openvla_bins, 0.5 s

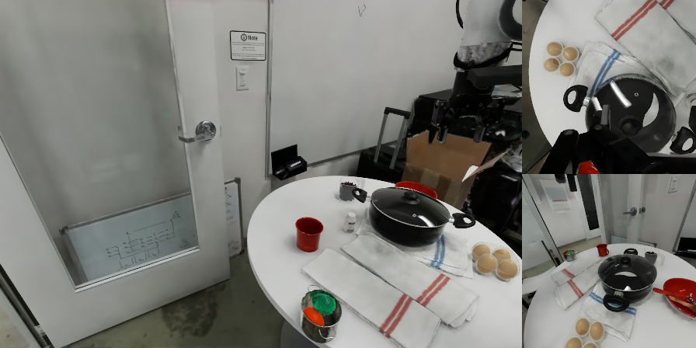R 487 -81 623, 8 91 40, -99 1 16, 71. Camera 612, 1 -89 -46

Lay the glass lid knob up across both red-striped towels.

143 167 226 138 196 175 214
